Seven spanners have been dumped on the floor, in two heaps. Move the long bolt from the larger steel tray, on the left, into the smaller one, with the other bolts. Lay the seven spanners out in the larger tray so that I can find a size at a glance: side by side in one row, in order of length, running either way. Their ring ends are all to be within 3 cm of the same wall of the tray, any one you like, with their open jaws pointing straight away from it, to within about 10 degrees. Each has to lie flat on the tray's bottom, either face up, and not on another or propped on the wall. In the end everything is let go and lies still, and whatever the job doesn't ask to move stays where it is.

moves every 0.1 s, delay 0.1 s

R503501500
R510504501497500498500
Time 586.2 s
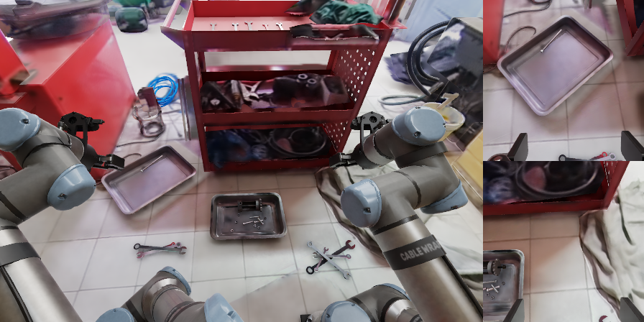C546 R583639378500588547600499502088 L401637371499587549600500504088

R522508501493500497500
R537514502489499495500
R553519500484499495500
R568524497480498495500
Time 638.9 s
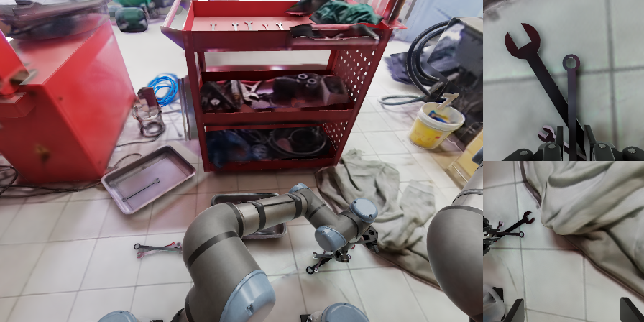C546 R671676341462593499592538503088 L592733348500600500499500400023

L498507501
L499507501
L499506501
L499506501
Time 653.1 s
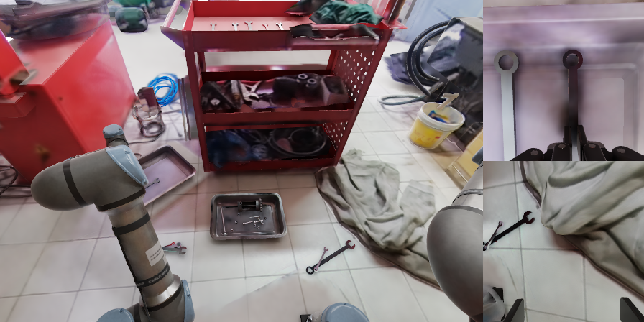C546 R671676341462593499592538503088 L367739438496600495432501573009

L500500500501500500507
L500500500501500500507
hold
hold
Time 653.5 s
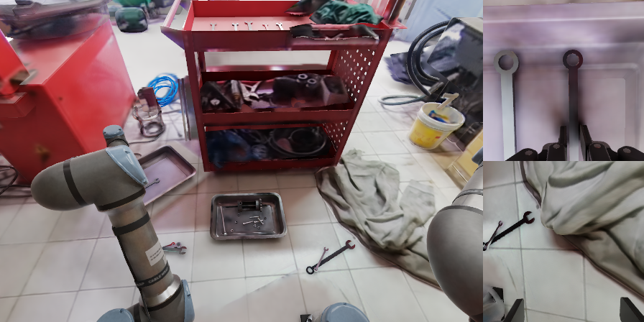C546 R671676341462593499592538503088 L367739438496600496432500573016

L500498500
L500497501
L500498501
hold
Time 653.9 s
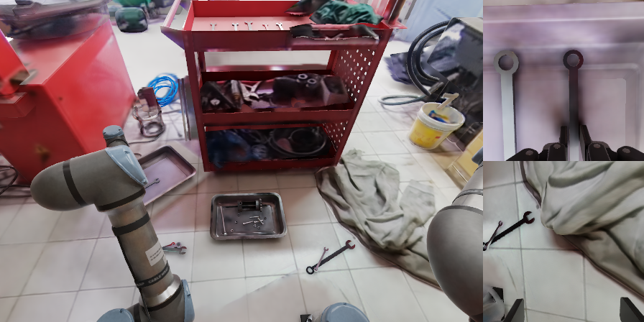C546 R671676341462593499592538503088 L367739438496600496432500573016

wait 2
L500497500
L500495500
L500487500
L500480500
L500465500
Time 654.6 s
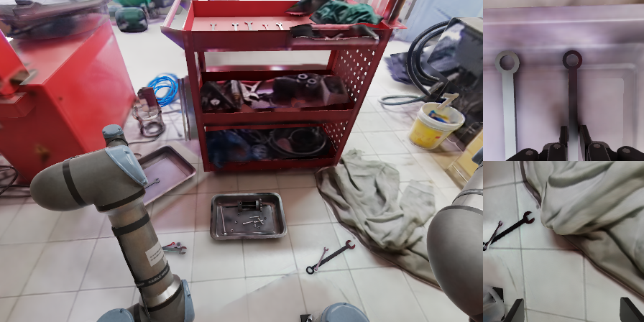C546 R671676341462593499592538503088 L367737438496600496432500573016

L500453500
L506440491501502499505
L512431482502503497505
L521430468503503496505
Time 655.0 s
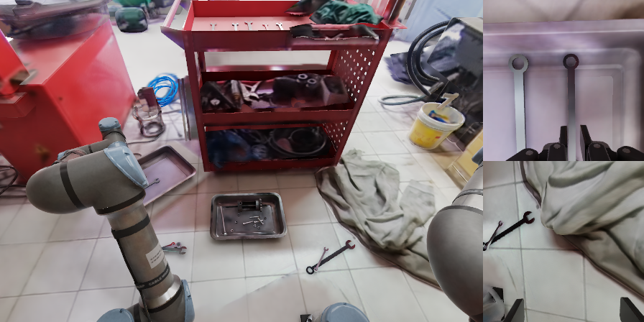C546 R671676341462593499592538503088 L368725437496600497432500574016

L529431456503502495505
L536437444502502496500
L529454454502501497500
L532458450
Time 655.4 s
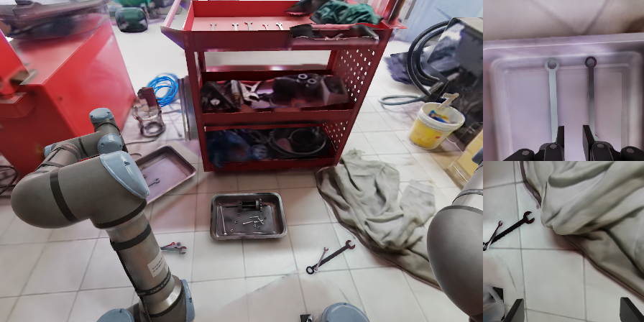C546 R671676341462593499592538503088 L375708427499600499434500575021

L534459446
L538456440
L531465452
L523476465
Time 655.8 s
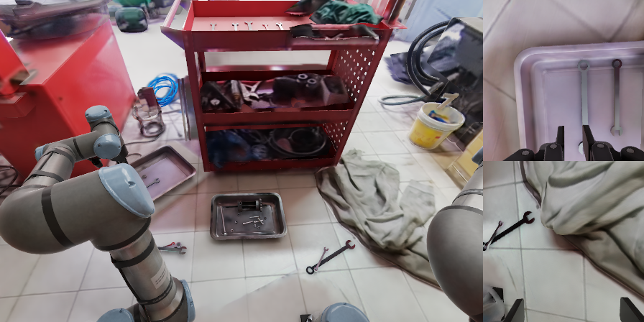C546 R671676341462593499592538503088 L383698415500600500434500575021

L514488480
L507495489
L504499495
L502500497
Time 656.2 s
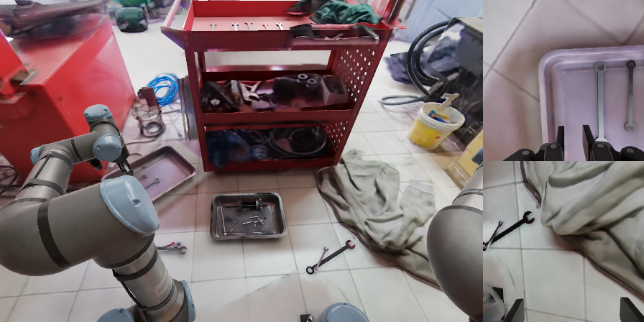C546 R671676341462593499592538503088 L387694410500600500434500575021

L501501498
hold
hold
hold
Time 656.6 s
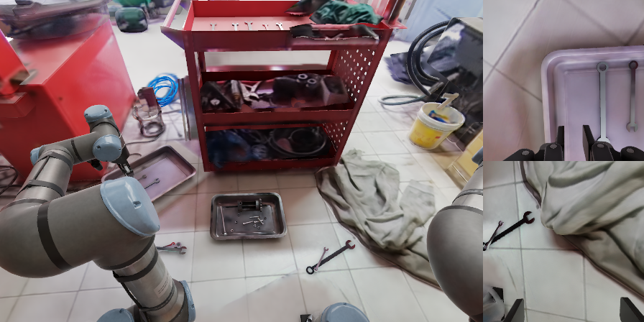C546 R671676341462593499592538503088 L387695410500600500434500575021

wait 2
L504501503500502500500
L517503508500508500500
L537506515500517500500
L563510523500528500500
L592514529500540500500
L621519530500551500500
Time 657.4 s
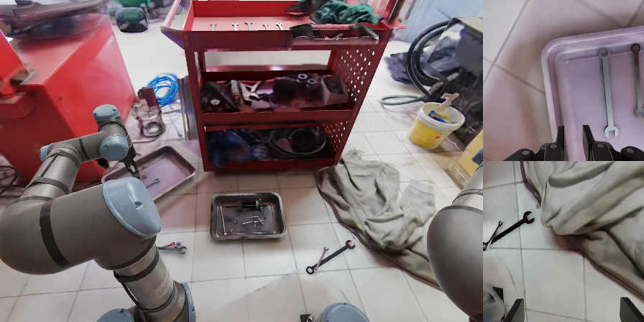C546 R671676341462593499592538503088 L397697414500600500447500585021

L601516524500542500500
L622519519500550500500
L643522512500558500500
L618518507500547500500
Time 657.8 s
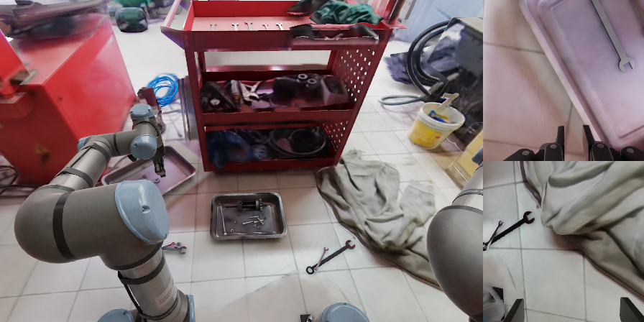C546 R671676341462593499592538503088 L425701421500600499485501599021

L643523497500557500500
L607517495501542500500
L636522482501553500500
L604517484501541500500
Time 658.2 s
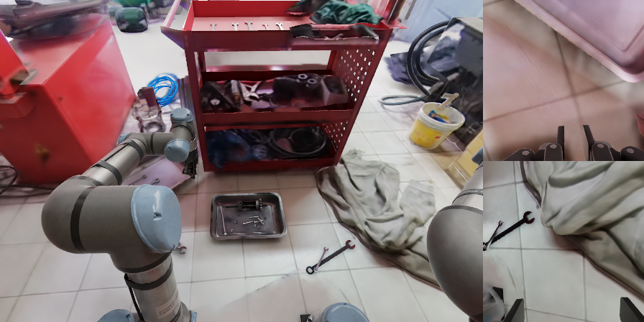C546 R671676341462593499592538503088 L456706422500600499527500596021

L635523468500553500500
L604518473500541500500
L634524454500553500500
L603518462500541500500
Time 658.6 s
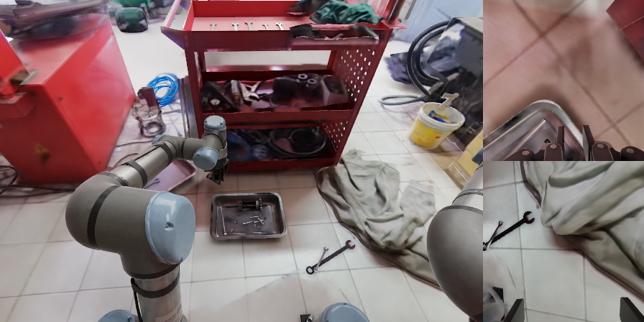C546 R671676341462593499592538503088 L485711416500600499562500578021

L630524440501553500500
L599518451501541500500
L622524427501552500500
L593519442500540500500
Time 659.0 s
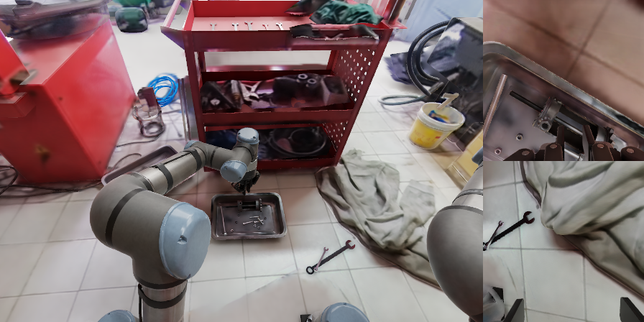C546 R671676341462593499592538503088 L513716405500600500587500549021

L612524418500550500500
L584519435500538500500
L599523412500547500500
L574518431500536500500
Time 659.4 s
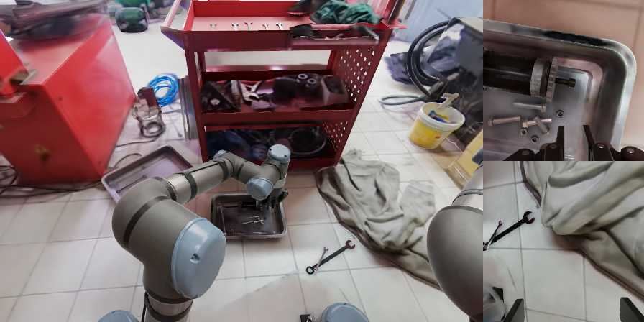C546 R671676341462593499592538503088 L538721389500600500599500514021

L585522410500543500500
L588525396500547500500
L571520414500539500500
L569521406500540500500
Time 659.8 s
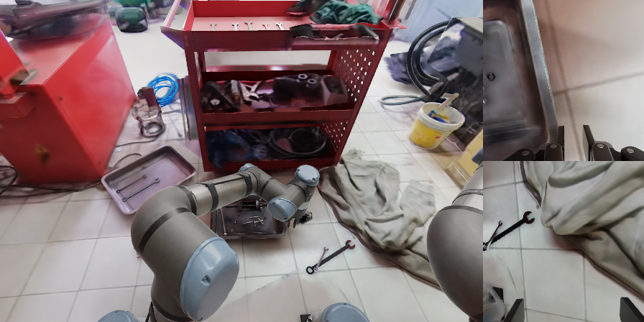C546 R671676341462593499592538503088 L559727368500600499597500477021

L561520408501538500500
L553518414501535500500
L541515430501528500500
L527510452500519500500
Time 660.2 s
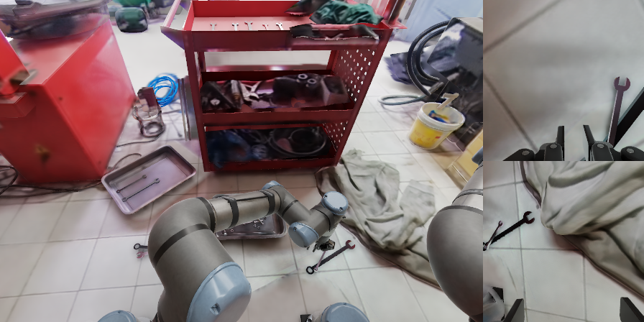C546 R671676341462593499592538503088 L574731347500600500586500449021

L515506472500511500500
L508503486500506500500
L504501494
L503500497
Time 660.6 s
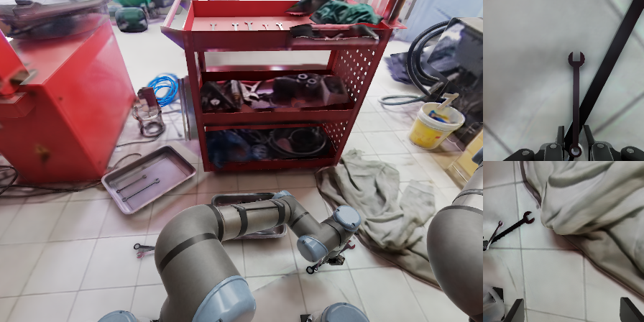C546 R671676341462593499592538503088 L577733341499600500581500442021

L502500499
hold
hold
hold
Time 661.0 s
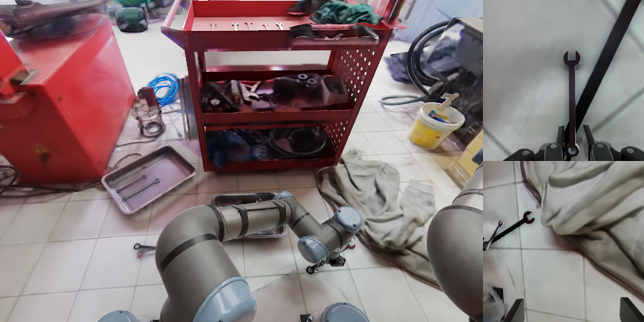C546 R671676341462593499592538503088 L578733340500600500581500441021

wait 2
L501501502
L502503504
L503504505
L503504505500501500500
L503504505
L503504504
L502505504
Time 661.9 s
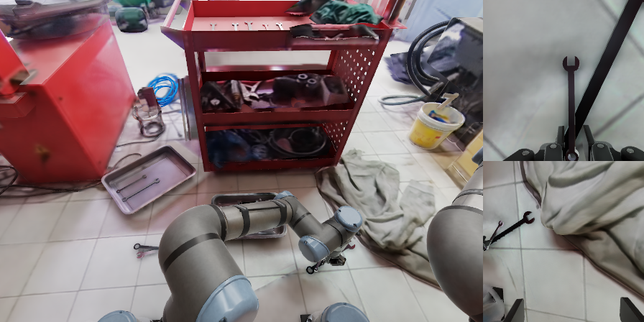C546 R671676341462593499592538503088 L579734342500600500580500441021

L502504503
L501504502
L500504502
L500504501
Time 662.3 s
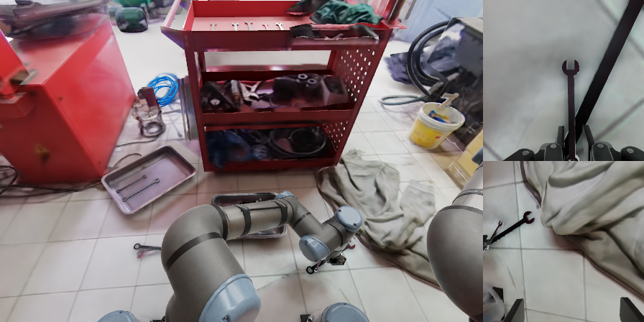C546 R671676341462593499592538503088 L579735342500600500580500440021

L500504501
L499504501
L499504500
L499505500
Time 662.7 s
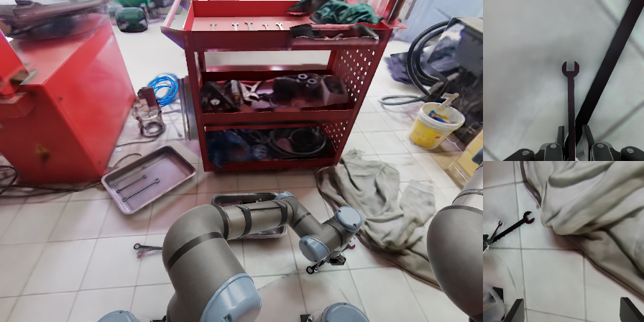C546 R671676341462593499592538503088 L580735342500600500580500440021

L499505500
L499505500
L499505500
L499505500
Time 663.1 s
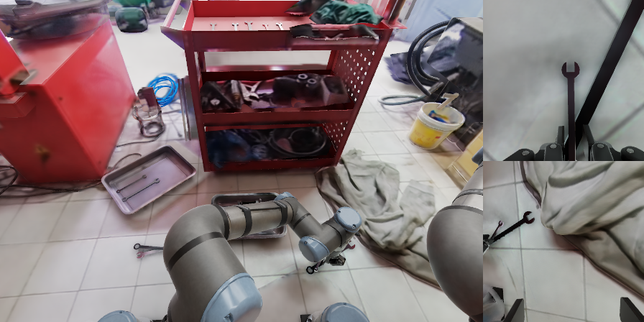C546 R671676341462593499592538503088 L580736342500600500580500440021

L498505500
L498505500
L498504500
L498504500
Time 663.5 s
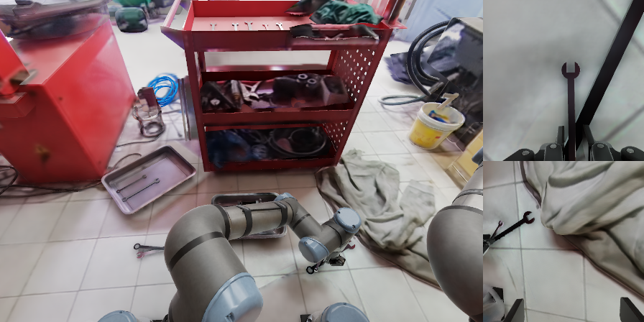C546 R671676341462593499592538503088 L580737342500600500580500440021

L499503500
L499502500
L499502500
hold
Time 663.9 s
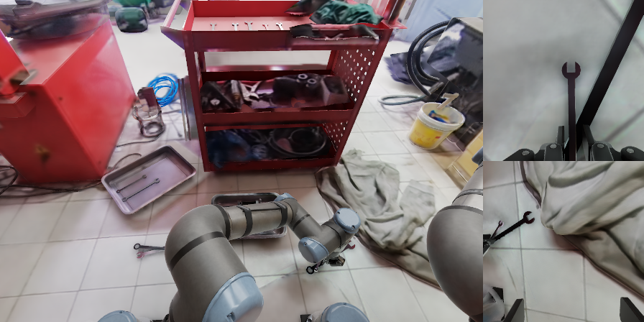C546 R671676341462593499592538503088 L580738342500600500580500440021

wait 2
L499500500500500500480
L499500500500501500480
L500500500500501500480
hold
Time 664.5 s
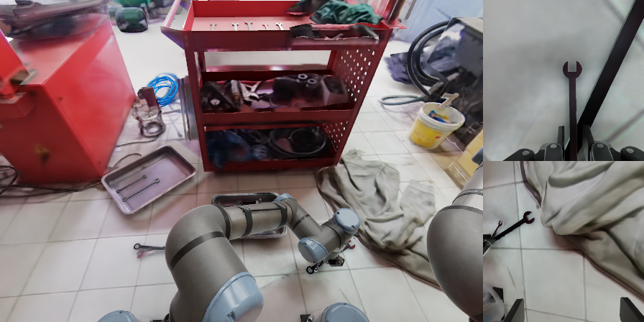C546 R671676341462593499592538503088 L579738342500600500580500440007

L500499500500500500493
L500499500500500500493
L500499500500500500493
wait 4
L500497500
L501494500
L501486500
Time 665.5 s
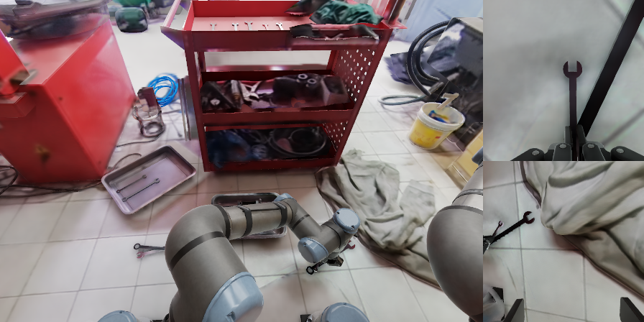C546 R671676341462593499592538503088 L579738342499600500580500440007

L501479500
L501464500
L501452500
L491439505500504499493
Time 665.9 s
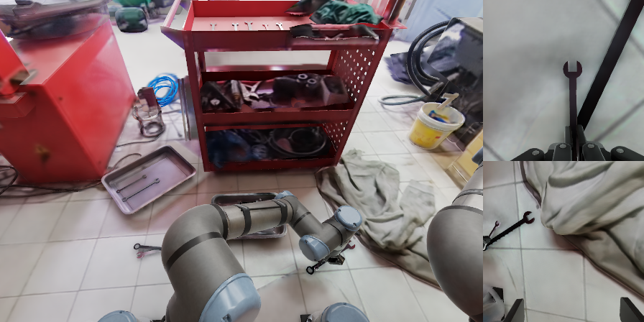C546 R671676341462593499592538503088 L579732342499600500580500440007

L482430509500508499493
L466429517500516500493
L454430523500523500493
L442435528500528500493
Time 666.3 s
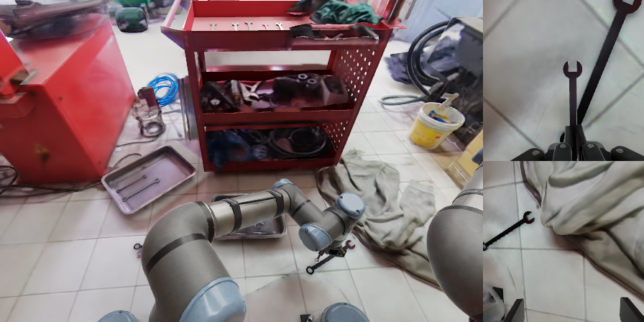C546 R671676341462593499592538503088 L574716345500600500574500433007

L452453522500523500493
L447456525500525500493
L443457526500526500493
L436454530500529500493
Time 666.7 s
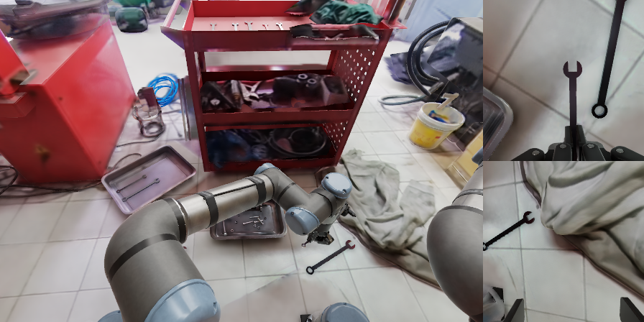C546 R671676341462593499592538503088 L561703351500600500558500419007

L430451533500532500493
L445462525500525500493
L444461526500525500493
L442460527500526500493
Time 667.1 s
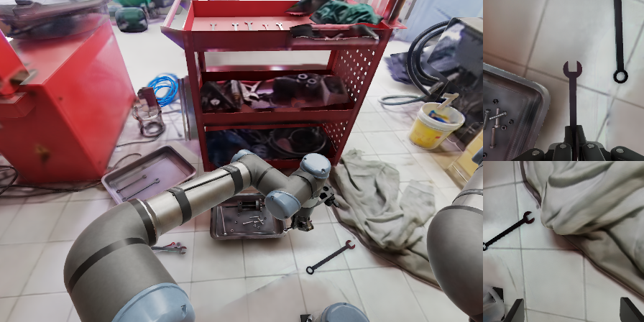C546 R671676341462593499592538503088 L546692357500600500537500407007

L436455530500529500494
L430451533500532500494
L445462525500525500494
L444461526500526500494
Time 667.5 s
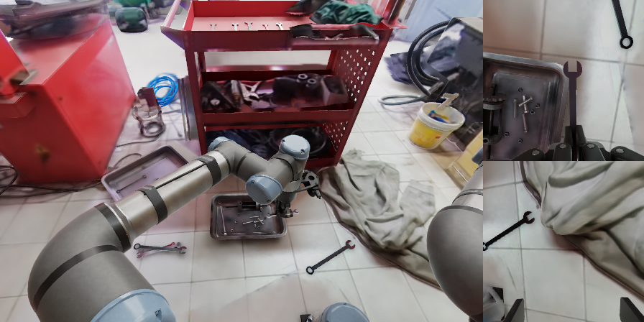C546 R671676341462593499592538503088 L532683363500600500517500402007

L442460527500526500494
L436455530500529500493
L431450534500529500493
L446461526500523500493
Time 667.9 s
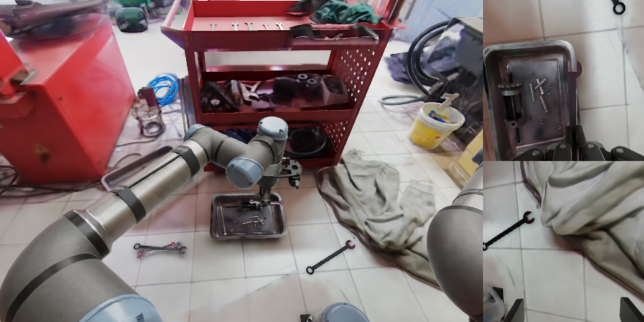C546 R671676341462593499592538503088 L516671370500600499492499400007

L444460527500521500493
L460471519501515500493
L473480513501510500493
L484488508501506500494
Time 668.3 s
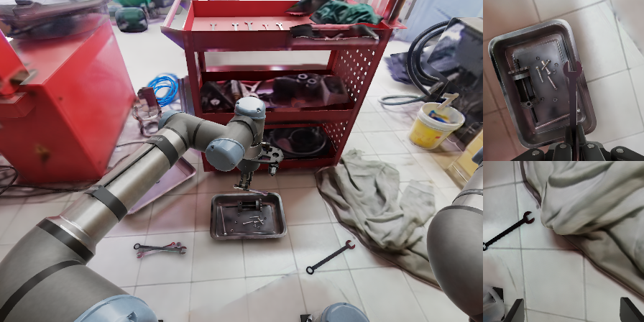C546 R671676341462593499592538503088 L505664375500600499477499403007

L492494504
L496497502
L498498501
L500499501
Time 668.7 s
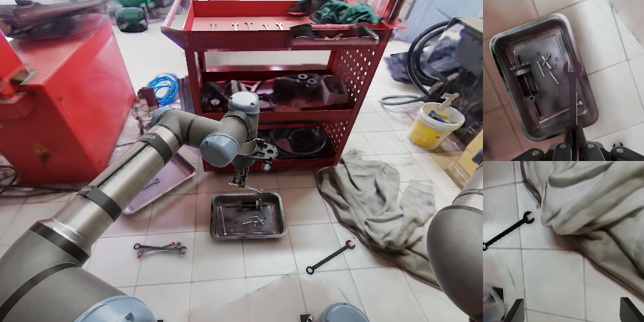C546 R671676341462593499592538503088 L502661376500600500473500404007

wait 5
L497504506499498500494
L487510522499495499494
L470521546499489499494
L448533573499482498494
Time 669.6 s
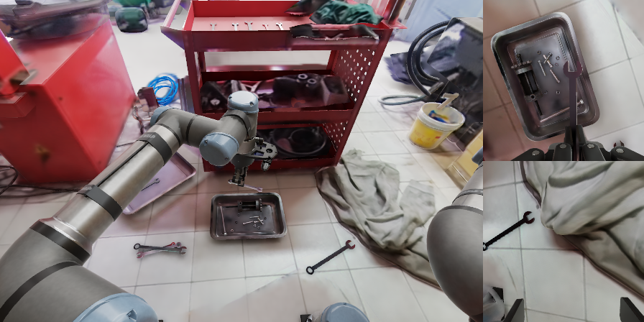C546 R671676341462593499592538503088 L500662379500600500476500403007

L420547597500476497494
L430541581500479498494
L406551592500475497494
L427539566500481498494
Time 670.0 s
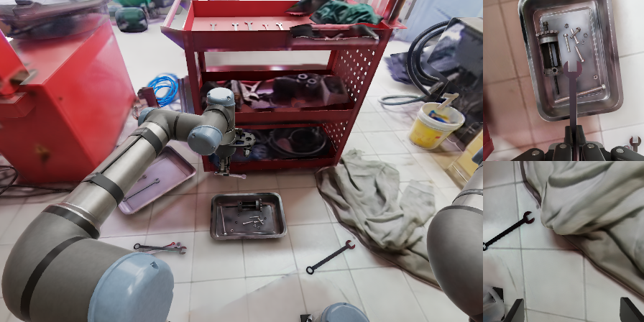C546 R671676341462593499592538503088 L483672399502600500494500400007

L398550578500476498494
L419539557499482498494
L385553568500475498494
L408541550500481498494
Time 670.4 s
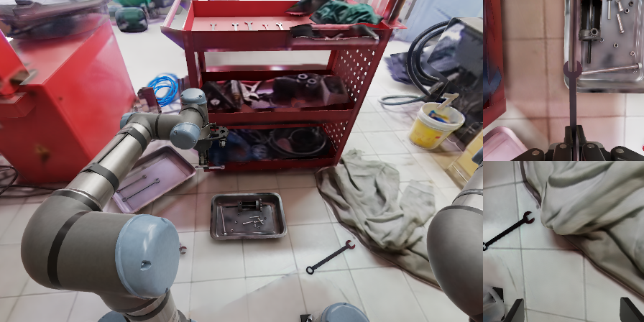C546 R671676341462593499592538503088 L464681414503600501510500400007

L374555555500475497494
L401543540500481498494
L368555541500475497494
L398543528500481498494
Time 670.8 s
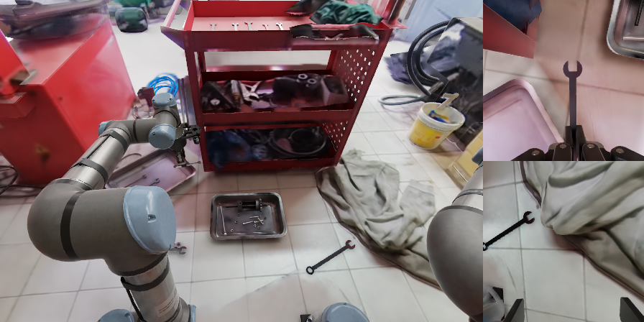C546 R671676341462593499592538503088 L434694427505600502530500405007

L369553525501476498494
L399541516501482498494
L376550510501478498494
L405538505501483498494
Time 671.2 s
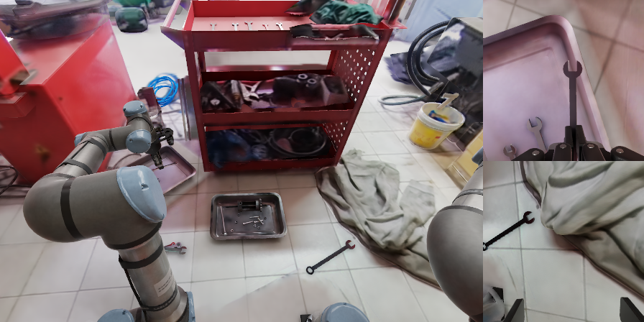C546 R671676341462593499592538503088 L406705432506600504546500411007

L389545499501480498494
L384547492501480498494
L408538492500484498494
L414536488500485499494
